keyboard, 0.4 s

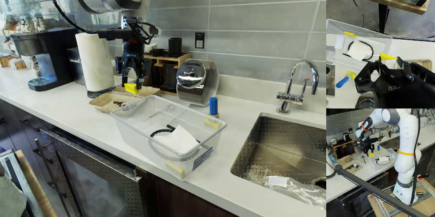R -122 239 653, -14 96 -25, -85 1 52, 60. Camera 419, -3 45 89, 100 6 0

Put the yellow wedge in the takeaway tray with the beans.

> a25 w37 q1 x40
